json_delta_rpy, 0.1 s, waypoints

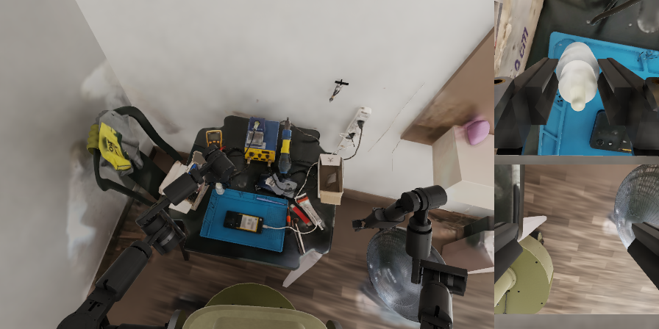R 406 -429 138, 3 -3 -100, 1 -100 3, 78. L 571 170 91, 8 0 -100, 3 -100 0, 32. Camera 79 26 1257, 46 2 -89, 6 -100 1

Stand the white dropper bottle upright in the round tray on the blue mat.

{"right": {"position": {"x": -0.1, "y": 0.0, "z": -0.2}}, "left": {"position": {"x": 2.1, "y": 8.8, "z": -0.3}, "rotation": {"roll": 0.1, "pitch": 0.5, "yaw": 1.1}, "grip": 0.38}}
